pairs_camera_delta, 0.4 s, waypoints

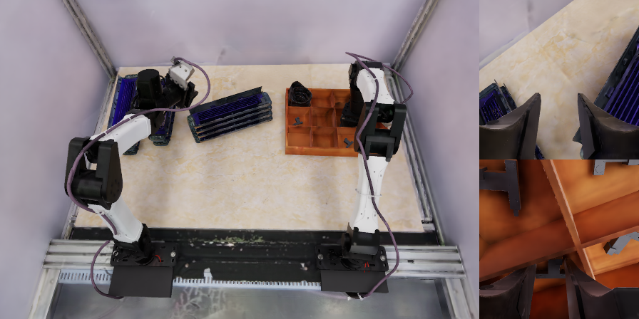R 390 -126 1109, 28 57 77, -44 79 -42, 30. L -160 -233 1017, 54 -57 62, 79 60 -13, 39. Camera 956, -6 -48 -88

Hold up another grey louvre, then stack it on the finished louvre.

R: grip=+1 | L: position x=-62 y=-15 z=+32 rotation rx=-1.8 ry=-7.7 rz=-17.6 grip=+1
